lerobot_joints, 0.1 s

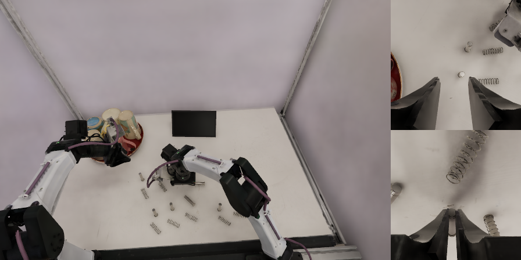R joints 45 125 98 -55 3 -42, 320 -26 28, 13 7 -99, 99 -6 13, 10. L joints 4 90 77 -41 49 46, 371 220 194, 39 -74 -55, -88 -48 2, 37. Camera -105 -46 859, 66 -1 -75, -5 -100 -3
{"right_j1.pos": 45.1, "right_j2.pos": 124.6, "right_j3.pos": 97.5, "right_j4.pos": -54.9, "right_j5.pos": 2.9, "right_j6.pos": -42.3, "right_grip.pos": 12, "left_j1.pos": 3.9, "left_j2.pos": 89.9, "left_j3.pos": 76.6, "left_j4.pos": -40.9, "left_j5.pos": 49.3, "left_j6.pos": 46.3, "left_grip.pos": 42}

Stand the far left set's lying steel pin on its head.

{"right_j1.pos": 45.3, "right_j2.pos": 117.9, "right_j3.pos": 90.1, "right_j4.pos": -38.5, "right_j5.pos": 4.9, "right_j6.pos": -35.5, "right_grip.pos": 0, "left_j1.pos": 3.9, "left_j2.pos": 89.9, "left_j3.pos": 76.6, "left_j4.pos": -40.9, "left_j5.pos": 49.3, "left_j6.pos": 46.3, "left_grip.pos": 43}
